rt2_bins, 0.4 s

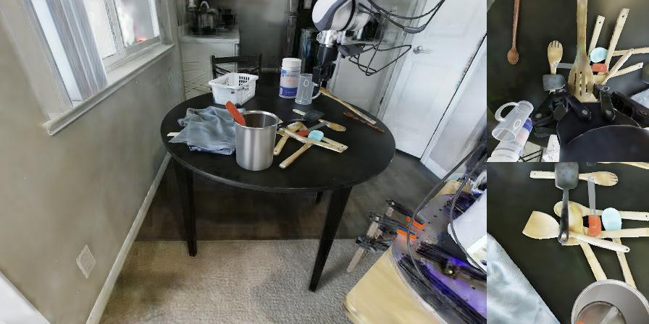R 650 -200 176, 2 2 -100, -16 99 2, 58. Camera 68 655 456, 65 -52 -55, -61 -79 2

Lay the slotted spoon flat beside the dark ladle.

0 124 95 110 124 137 118 202
